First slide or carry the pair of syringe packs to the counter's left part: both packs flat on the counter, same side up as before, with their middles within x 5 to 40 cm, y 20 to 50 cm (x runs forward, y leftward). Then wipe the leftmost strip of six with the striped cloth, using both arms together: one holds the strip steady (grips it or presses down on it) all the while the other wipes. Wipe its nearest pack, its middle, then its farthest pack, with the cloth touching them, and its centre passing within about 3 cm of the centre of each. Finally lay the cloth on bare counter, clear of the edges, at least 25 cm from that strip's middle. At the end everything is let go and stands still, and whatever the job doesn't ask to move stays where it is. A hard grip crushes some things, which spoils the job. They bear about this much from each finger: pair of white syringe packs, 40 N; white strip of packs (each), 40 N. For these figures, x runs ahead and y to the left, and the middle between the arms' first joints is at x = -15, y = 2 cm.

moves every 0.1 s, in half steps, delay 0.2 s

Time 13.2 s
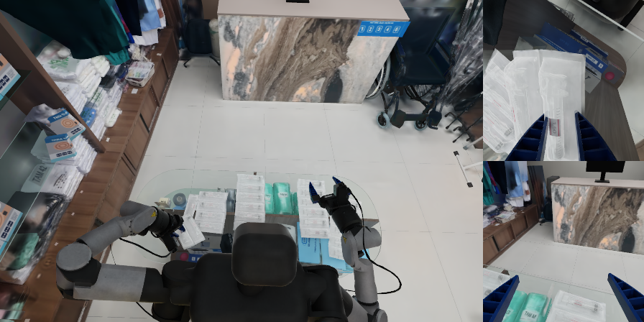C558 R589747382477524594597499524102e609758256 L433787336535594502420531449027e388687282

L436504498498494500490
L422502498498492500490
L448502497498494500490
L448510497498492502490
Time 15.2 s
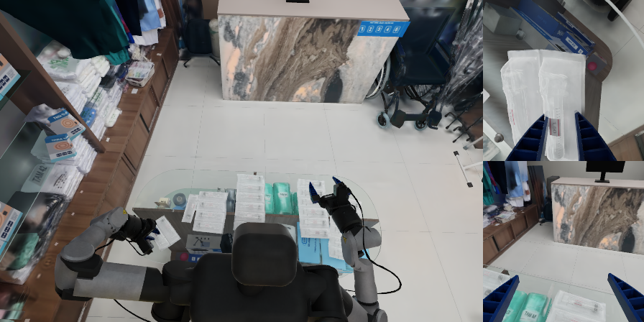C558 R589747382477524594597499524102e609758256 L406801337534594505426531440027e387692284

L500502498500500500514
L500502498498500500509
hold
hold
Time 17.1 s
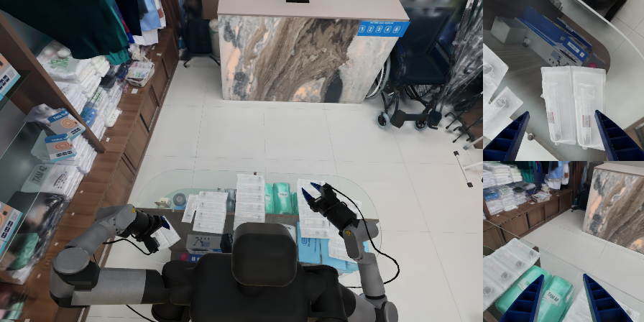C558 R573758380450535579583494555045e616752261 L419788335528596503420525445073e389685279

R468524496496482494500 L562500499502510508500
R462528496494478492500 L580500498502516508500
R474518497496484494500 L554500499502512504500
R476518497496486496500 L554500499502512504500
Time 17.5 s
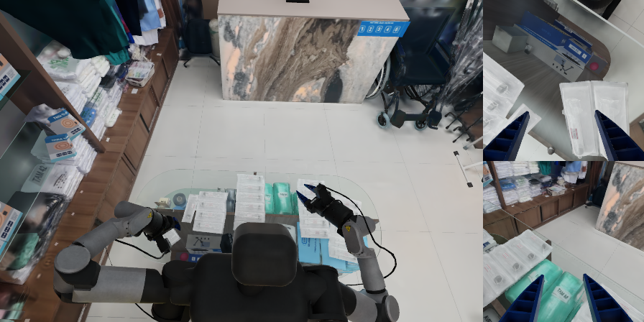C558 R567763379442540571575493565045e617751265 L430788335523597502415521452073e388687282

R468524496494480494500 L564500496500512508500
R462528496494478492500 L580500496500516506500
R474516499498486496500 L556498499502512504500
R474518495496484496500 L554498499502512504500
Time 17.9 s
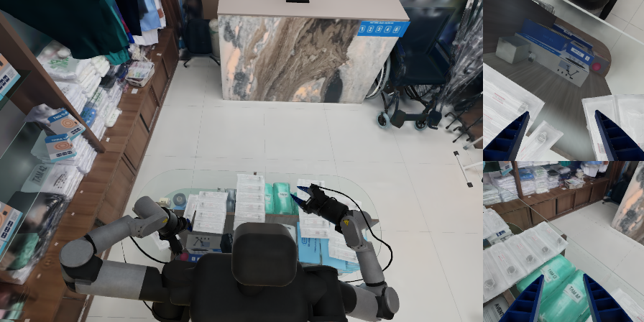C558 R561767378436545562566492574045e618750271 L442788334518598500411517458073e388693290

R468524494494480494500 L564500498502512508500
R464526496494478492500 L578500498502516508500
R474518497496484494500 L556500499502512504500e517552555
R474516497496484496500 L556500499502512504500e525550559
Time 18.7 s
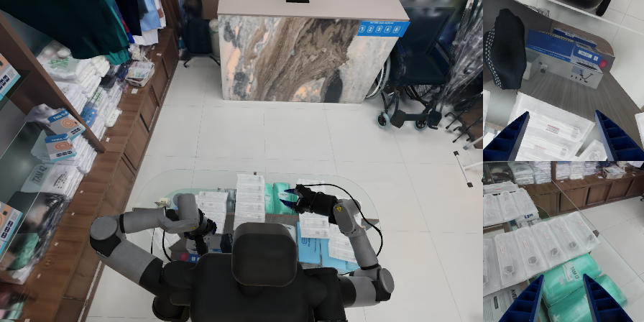C558 R549777376426554541544493589045e617749284 L466789333508600499404507472073e398711316

R468524496496480494500 L562502499502512508500e572494570
R462524494494478494500 L570500498502514508500
R472516498496484496500 L548500499500510506500
R470516498496482496500 L536500500500508506500
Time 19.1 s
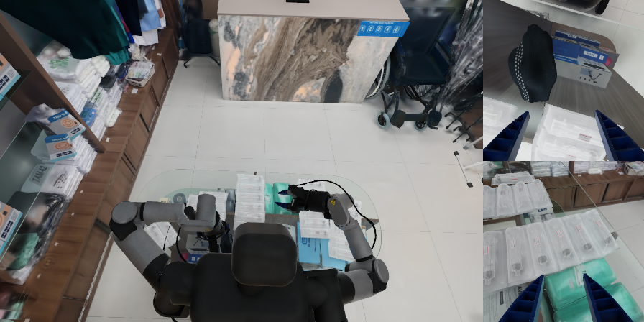C558 R543781375424558529533495594045e614749292 L478789333504600499402504480073e410714328

R466522496494480494500 L532502498502506506500e546472530
R466520496496482496500e490484543 L530502498502506504500e541462524
R474516497498486496500e496480534 L522500501500506504500
R490512499498492496500 L512500499
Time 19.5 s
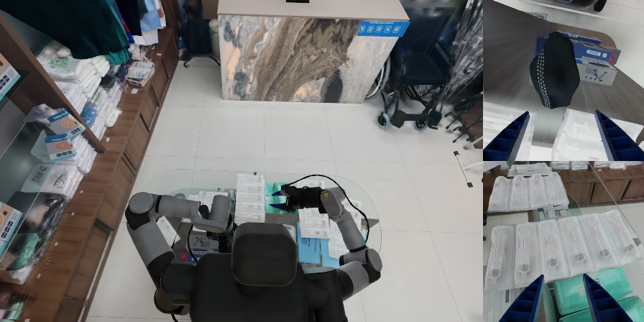C558 R536785374422560517520498598045e611748299 L485790333500600500401500484073e420712335

R490508501498492498500 L504498498e506470502
R488510499498492496500 Le504460500
R484508497498492498500e497486518
R486506497498494498500e501482518
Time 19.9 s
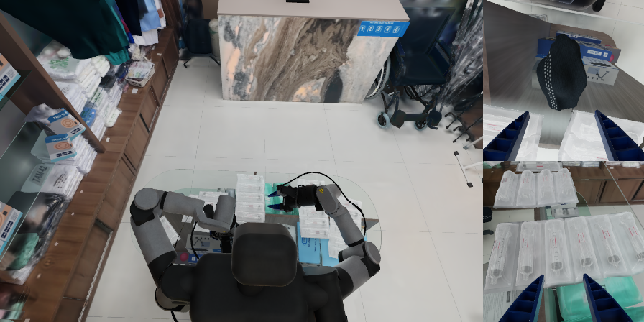C558 R534787374423563512514499599045e610746304 L487790332500600500401500486073e423708337

R494510500498494496500 Le504470498
R490508501498494498500 Le506460498
R488508499498494498500 L498500504
R492504498
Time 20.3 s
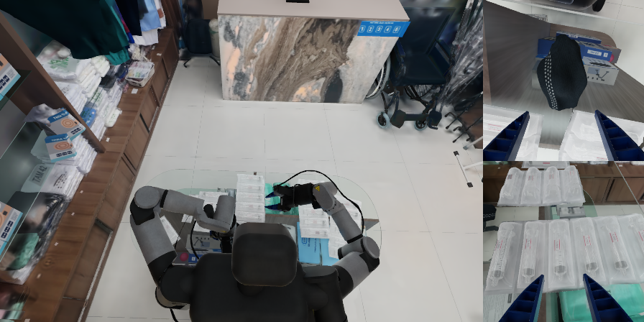C558 R532789374423564508510500599045e610744307 L487790332499600500401499486073e424704337

Re502490506
Re504490502
hold
hold
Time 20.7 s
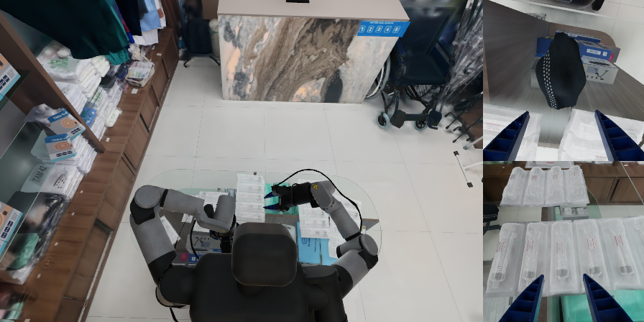C558 R531789373423564506508501600045e609744308 L487790332499600500401499486073e425702337

hold
hold
hold
R486508501
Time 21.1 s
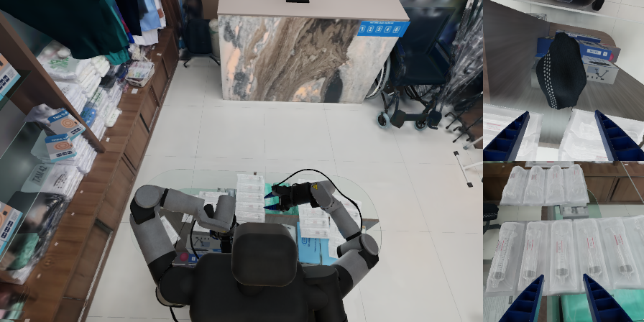C558 R531789373424564506508501600045e609744309 L487790333499600500401499486073e425702337

R470518500
R462530498 L498520504500502500500
R466536498 L498538508500506500500e506504504
R478526497 L498532504e508498504
R490522497 L498526504
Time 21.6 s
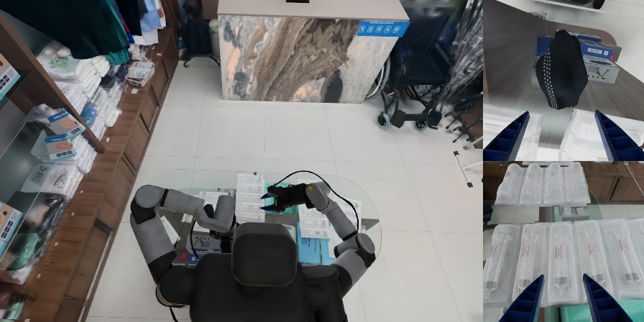C558 R526795374424565506508500600045e606746309 L487794333500600500401500487073e425703337

R496522498 L500526504
R498524496 L498528498
R498520496 L500522498
R498516496 L500518498
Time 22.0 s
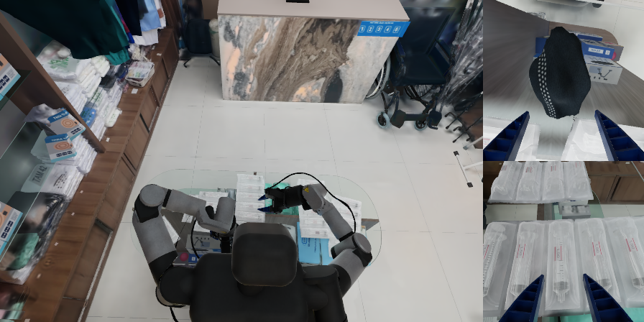C558 R525798374424564506508500600045e605747310 L487798334499600500401499488073e426704338

R498510496 L500512500
R498510496 L500510500
R498512498 L502512500e504498502
R498514496 L502514498e506500502
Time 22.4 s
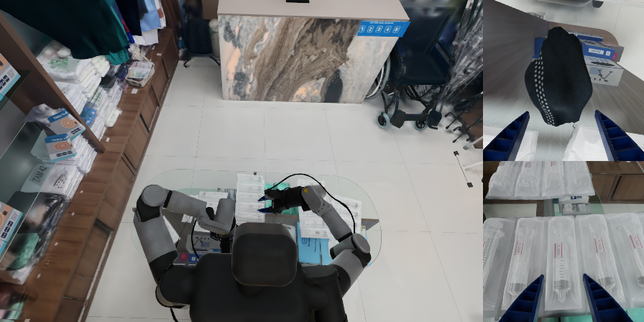C558 R525800374424564506508500600045e604748309 L487801334499600500401499488073e427706338

R498514496 L500514500
R498510496 L500510500
R498506498500498500493 L500506498500502500493
R498504498500498500493 L502502500500502498493
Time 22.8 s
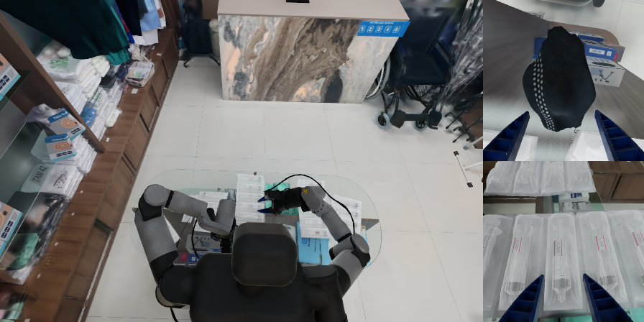C558 R525802374424564506508500600045e603749309 L487803334499600500401499488073e427706338

R498502496500500500486 L502502498500502498486
R498500496500500500486 L500500498500500500486
R498500496498500502486 L500500498500500500486
R500502498498500500486 L500500498500500500486
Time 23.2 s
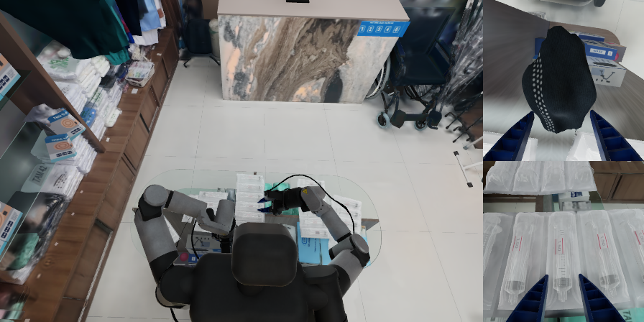C558 R524803374424564506508499600031e603749309 L487804334500600500401500489056e427706338

R500502498500500500486 L500500498500500500486
R498500500500500500486 L500500500500500500486
R500500500500500500493 L500500500500500500486
R500500500500500500493 L500500500500500500486
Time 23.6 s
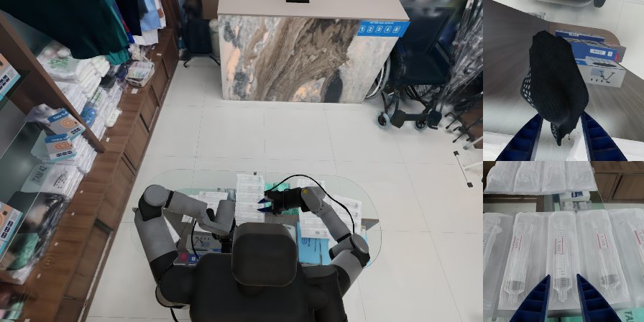C558 R524803373424564506508500600029e603749309 L487804334500600500401500489037e427706338

R500500500500500500493 L500500502500500500486
L498500500500500500486
L498502500500500500486
L500502500500500500488
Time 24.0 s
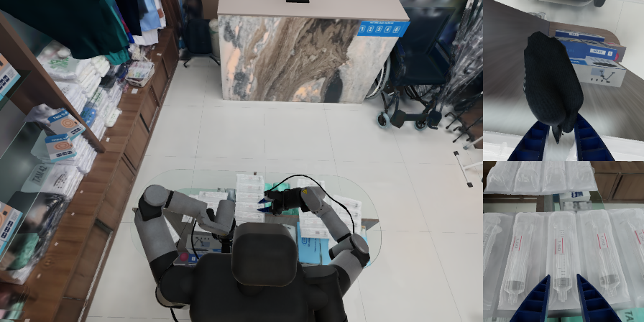C558 R524803373424564506508500600029e603749309 L487803334500600500401500489021e427706338

L500502498500500500490
L500502498500500500492
L500502498500500500492
L500502498498500500495
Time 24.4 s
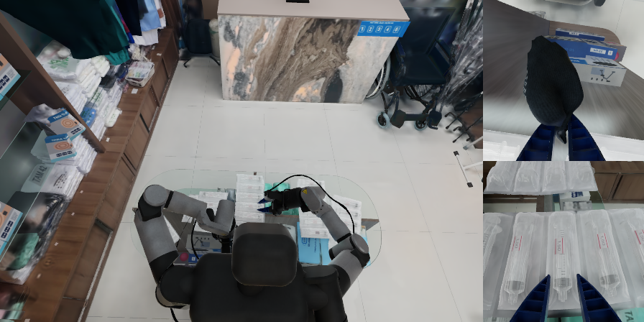C558 R524803373424564506508500600029e603749309 L487803334500600501401500489012e427706338

L500500498498500500495
hold
hold
hold
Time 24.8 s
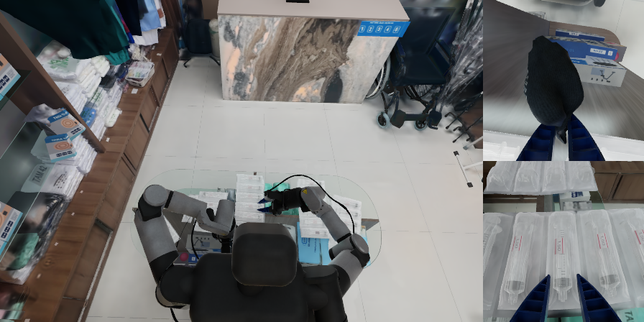C558 R524803373424564506508500600029e603749309 L487804334500600500401500489012e427706338

hold
R500504500 L500474498
R500506500 L500448500
R500506500 L505430510
R500504500 L507424512
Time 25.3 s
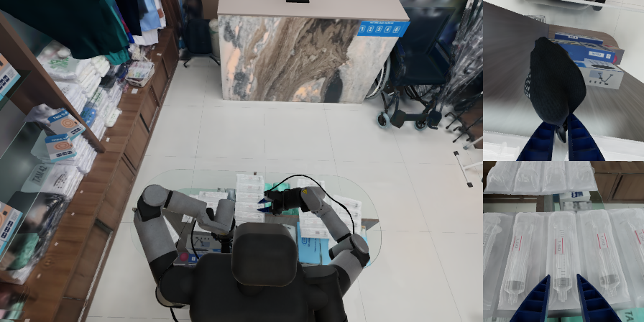C558 R524803373424564506508500600029e603749309 L486799333500600498401499488011e426703338

R502504500 L509422512
R502504500 L507448510
R502504500 L519460515510504493490
L529458516511508489490
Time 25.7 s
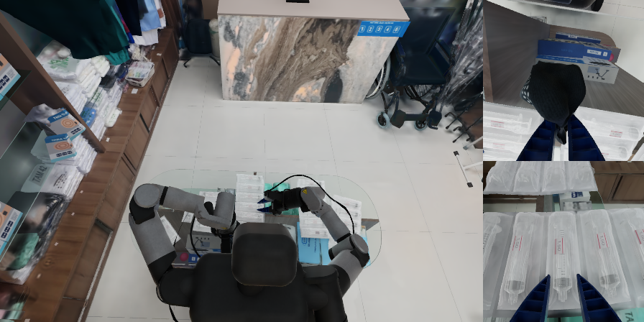C558 R524803373423564506508500600029e603749309 L488786334500600499401500488011e425696336

L535462520519512481490e485472485
L535476520523516475490e469484480
L533488520525518473490
L537492520524518471490
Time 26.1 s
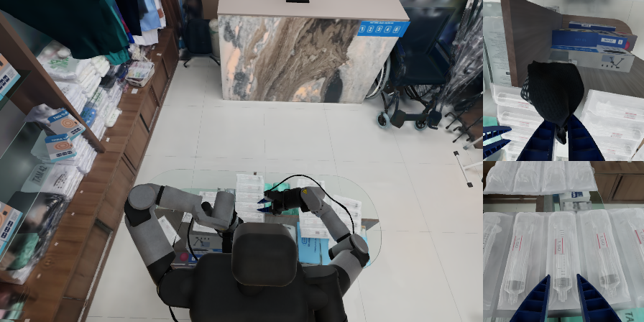C558 R524803373423564506508500600029e603750309 L494780337513599509401513497011e422693333

L541496518523516473490
L541500518523516473490
L525502511513510483490
L519502509511508487490
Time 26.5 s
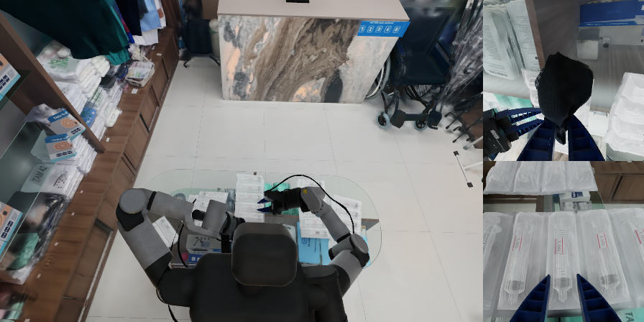C558 R524803373423564506508500600029e603750309 L503779341535591523406532514011e416696331

L527498515515510483490
L525500511513508485490
L516500507507506490490
L516500505508506492490
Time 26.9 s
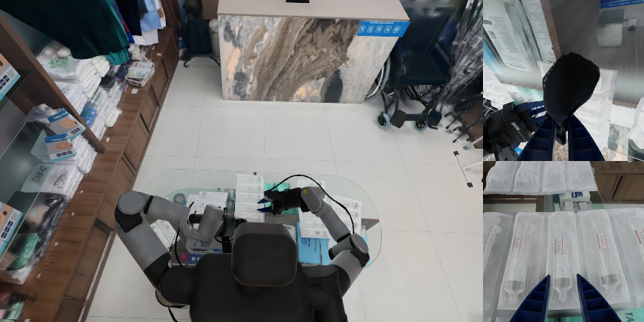C558 R524803373423564506508500600029e603750309 L507780343545585528411540522011e413700330

L513498509508504492490
L512498505508504492490
L512498507508504492490
L512500507506506492490
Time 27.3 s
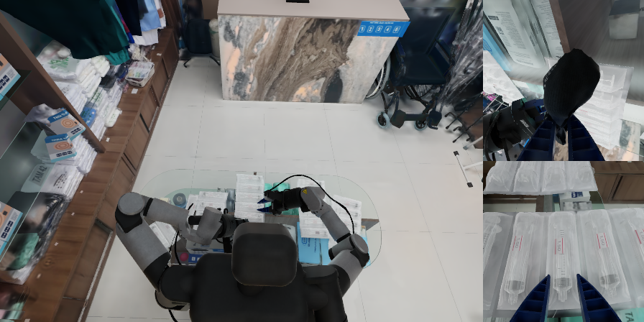C558 R524803373423564506508500600029e603750309 L510780344551581530414544527011e412703329

L513498509508506492490
L507498510506502496490
L502498504
L502496504
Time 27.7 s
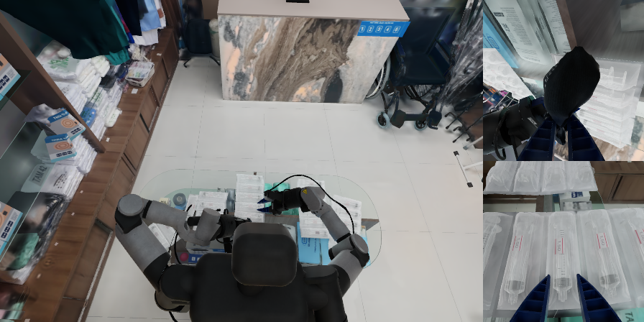C558 R524803373423564506508500600029e603750309 L512780345556577531418547532011e410706329

L500496504
L500496504
L500496504
L500498502
L500498502
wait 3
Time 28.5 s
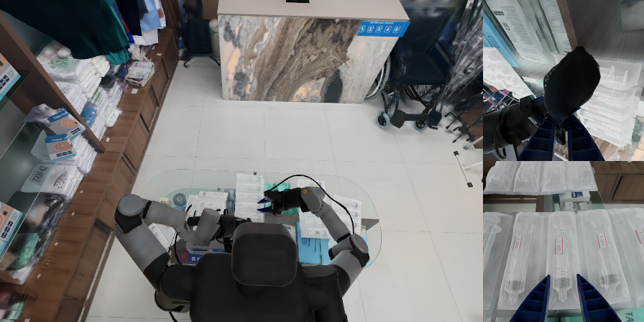C558 R524803373423564506508500600029e603750309 L512780345556577531418547532011e411707329

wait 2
L507520510
L511540519
L513556523
L513558525
L508550528
L503540526
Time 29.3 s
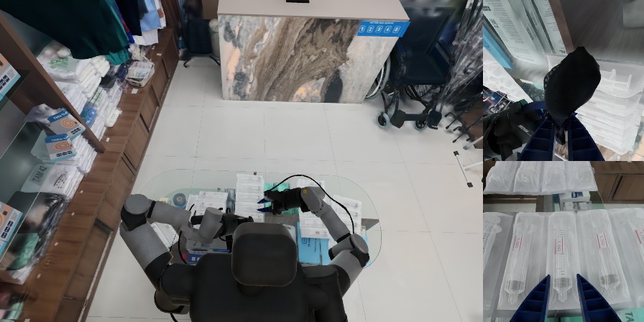C558 R524803373423564506508500600029e603750309 L515789351556576532418547532011e413712331

L502524532
L500516536
L498508542
L500504542
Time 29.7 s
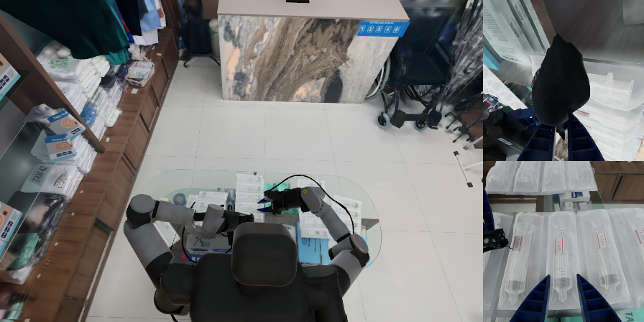C558 R524803374423564506508500600029e603750309 L516794357556576531418547532011e415715332

L499502546500496502490
L499502550500494502490
L499502554498492500490e512504507
L499502558498488500490e514508507
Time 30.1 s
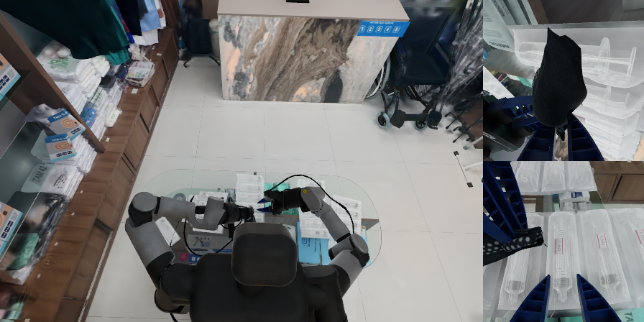C558 R524803374423564506508500600029e603750309 L516794367555577533417547530011e418713334

R500502496 L498502566500486500490
R500502496 L497506560498486500490
R500504496 L497504562498486500490
R500502496 L499504560498488502490
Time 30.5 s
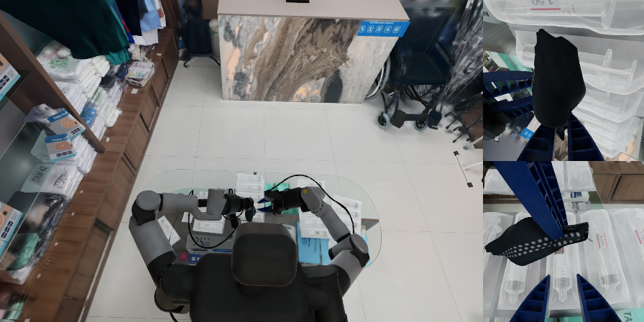C558 R524803374423564506508500600029e603750309 L515794379552577537415548522011e421713336

R500502496 L500502564500488502490
R500502496 L497504562498488500490
L497504560498488500490
L497502562498486500490
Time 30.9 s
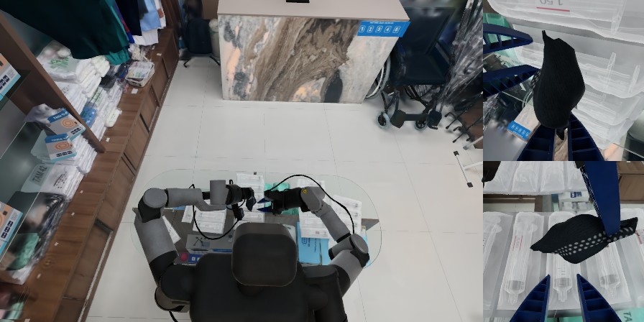C558 R524803374424564506508499600029e603750309 L515795391549578540413548514011e427713338

L499502562498486502490
L497504562498486502490e531518508
L499502560500488500490e531522508
L499504558498486498490
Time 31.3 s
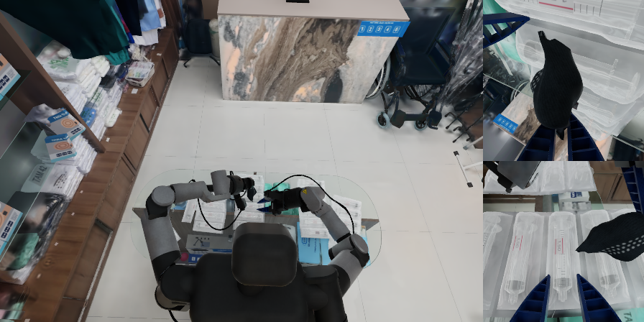C558 R524803374424564506508499600029e603750309 L515795405544578544412547505011e433714340

L499504556498488500490
L499504550498490500490
L498504534498492500490
L499506526
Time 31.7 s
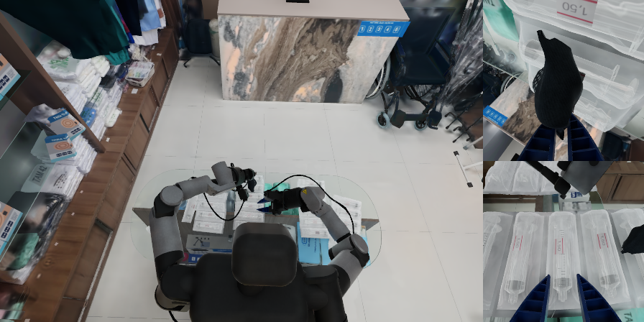C558 R524803374424564506508500600029e603750309 L515795416541579546412548497010e439717342

L501508524
L499510522
L499508514
L497510510
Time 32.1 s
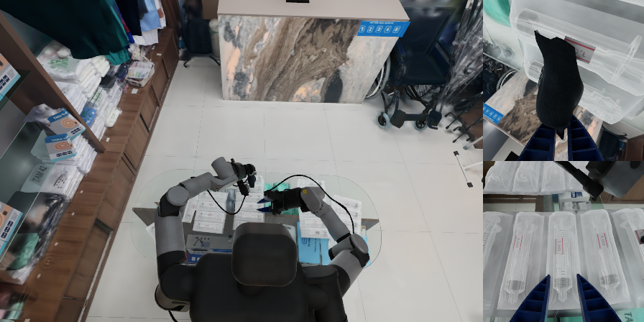C558 R524803374424564506508500600029e603750309 L516795421541578547412548496010e444719342

L497510510
L497512510
L497512510
L496512508
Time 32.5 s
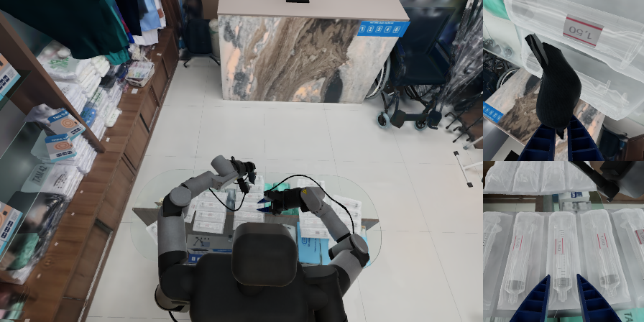C558 R524803374424564506508500600029e603750309 L516795424541578547413548496010e447721342

L496512506
L496512502
L496510496
L496510494
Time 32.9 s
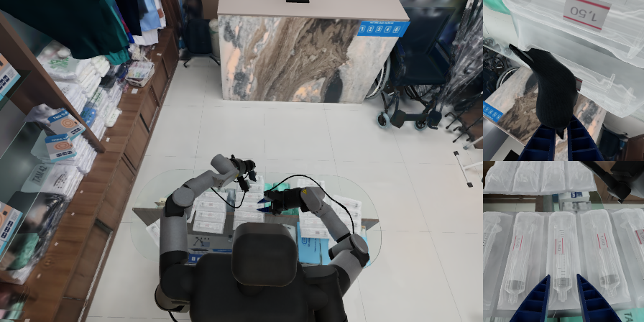C558 R524803374424564506508500600029e603750309 L516795426541578547413548496010e449722342

L496510496
L496510496
L496510496
L496510496
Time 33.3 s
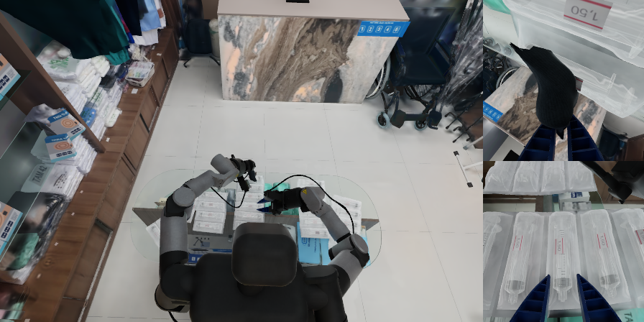C558 R524803374423564506508500600029e603750309 L516795426541578547413548496010e449722342

L496508496
L496508496
L496508496
L496508496
L496508496
L496508496
L496508496
L496508496
L494484492
L491458490
L492434492
L496420494
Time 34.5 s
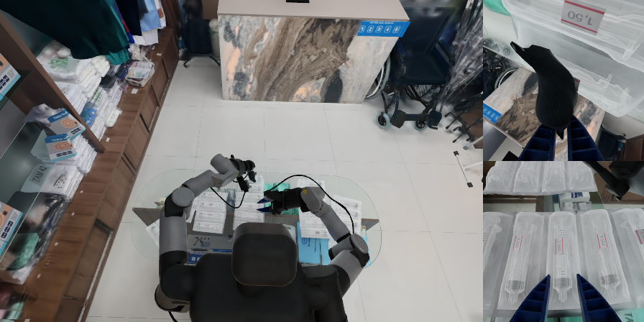C558 R524803374423564506508500600029e603750309 L514793425540579546412547495010e446719342

L494418494
L500446498
L477464491498488498490
L453470479492478500490
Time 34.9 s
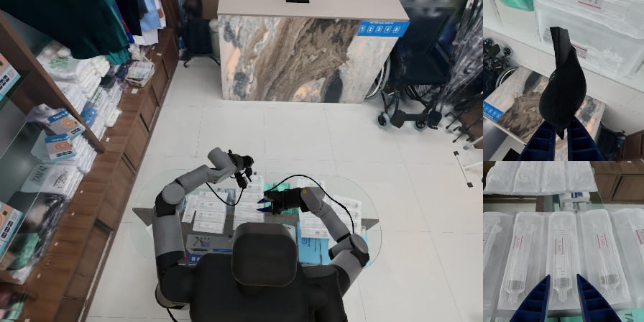C558 R524803374423564506508500600029e603750309 L512780424540579547412547495010e441711342

L457470486496484502490
L457484486496486500490e463492490
L443496481494480500490e455498486
L435500480492476498490
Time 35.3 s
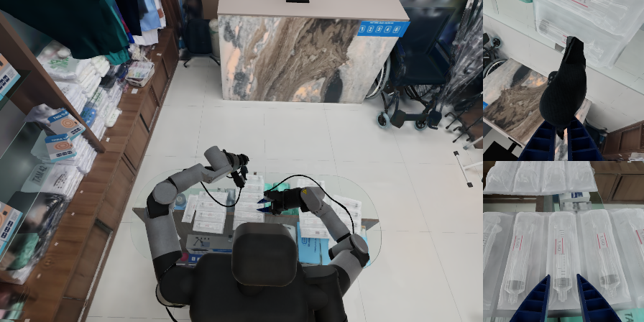C558 R524803374423564506508500600029e603750309 L503777420533582547413546481010e434706340

R502500500500500500514 L439498477492476498490
R502498500500500500511 L433498478492476500490
R502496502500500500506 L435498478492478500490
R500484508 L437496479492476500490
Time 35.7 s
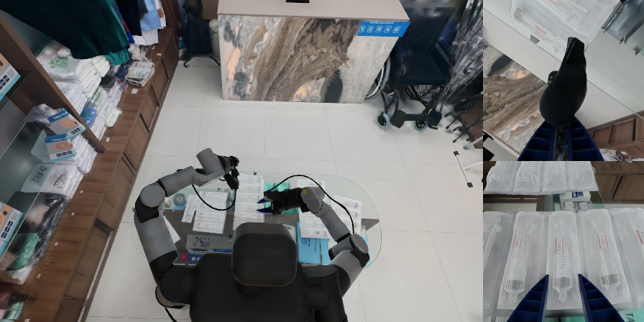C558 R524804372424565505507501600039e603750309 L489778415524585547419544461010e426704337

R499478510 L435496480492476500490
R499472510 L435496480492478500490
R505460510 L435498480492476500490e465500480
R511450509 L435498478492476498490e467504480
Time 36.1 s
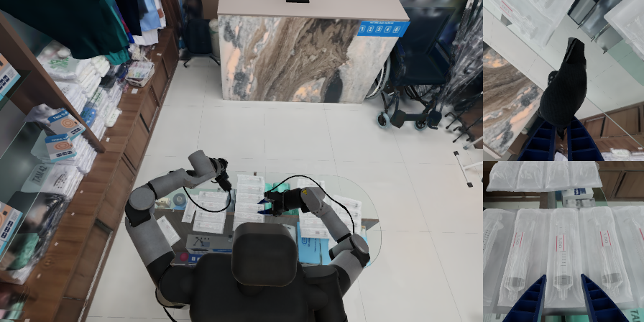C558 R525803372424565504507502600039e604749309 L474778411515588545427541445010e418702333

R513448511 L437498479492476498490
R524442501 L437498479492476498490
R537436488 L441500479492476498490
R545438481 L437500479492476500490
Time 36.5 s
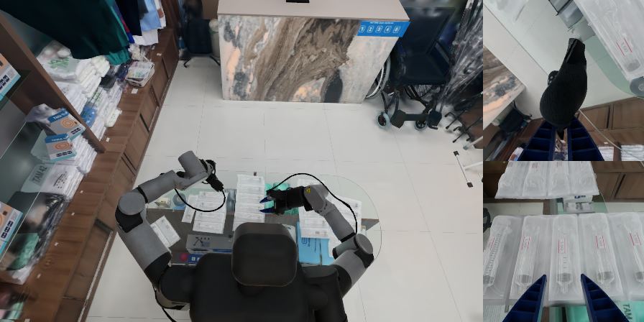C558 R528795371424565504507502600039e608746308 L461778406508591541438537430010e412702329

R528458490 L461500486496486500490
R529462486e535466480 L463500486494486500490
R537454474e544458468 L449500481492480498490
R550454471 L435498482492476498490
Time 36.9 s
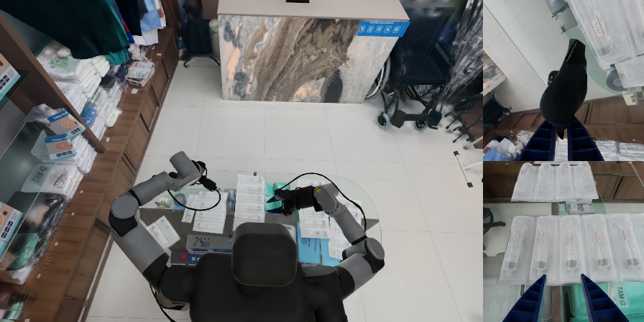C558 R535787366423564504507502600039e615740303 L450779402502593537448532421010e408700326

R531464484 L457500488496484500490
R522472491 L459500486496484500490e485508489
R519470489 L445502481492478500490e483508485
R523468489 L435502482492474498490
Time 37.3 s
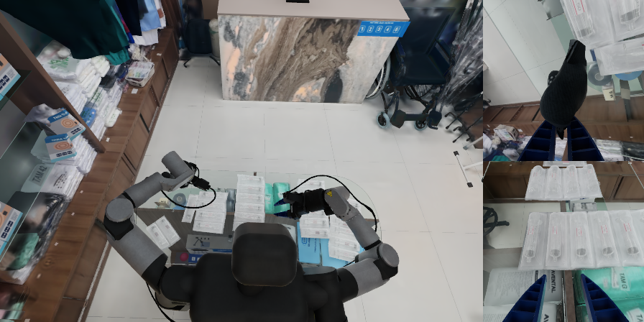C558 R542781360424565504507502600039e621734297 L440779399497595532459528413010e405700323

R512478497e515474487 L439514487494478498490
R502486504e510478497 L437524489494482500490
R498490506 L449526491494486500490
R496488508 L458536500498492498490
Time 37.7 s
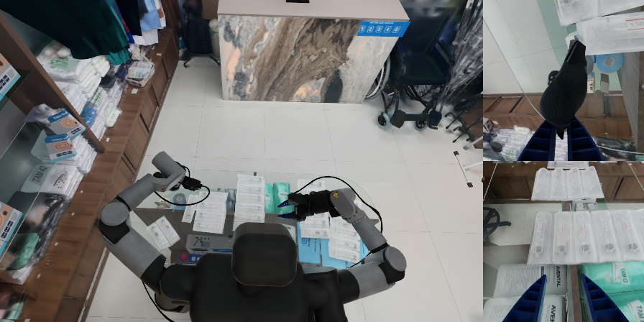C558 R546779358424565504507502600039e623731294 L426782395492596525474522406010e402702321

R496488508 L464548506
R497488510 L464550504
R498490508 L472540506
R498492504 L478532507
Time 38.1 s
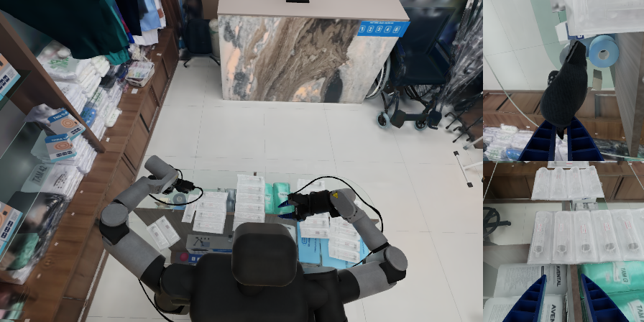C558 R545778358424565505507501600039e624730294 L417791395491597524477521405010e401705320

R500496502 L482526507
L490518507
L494514504
Re504488500 L494512506
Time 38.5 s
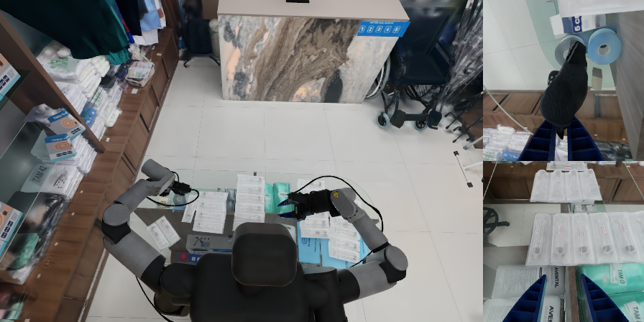C558 R545777359424564505507500600039e624730295 L413797396491597524478521405010e401707320

Re504488500 L492510506
L494508506
L496508504
L496508504
